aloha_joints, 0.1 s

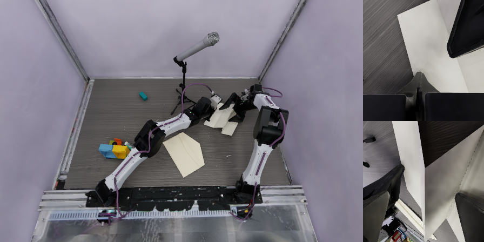R joints -14 125 92 -44 -37 22, 439 -292 43, 32 55 -77, -41 -66 -64, 91. L joints -49 153 126 -2 -1 0, 460 -214 23, 58 -64 -50, -74 -67 0, 0. Camera -145 -3 951, 51 -3 -86, -2 -100 2
[-0.852, 2.675, 2.196, -0.044, -0.015, 0.004, 0.00, -0.242, 2.181, 1.602, -0.763, -0.649, 0.392, 0.99]

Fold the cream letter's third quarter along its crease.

[-0.852, 2.690, 2.199, -0.106, -0.013, 0.001, 0.00, -0.245, 2.179, 1.605, -0.772, -0.650, 0.395, 0.99]
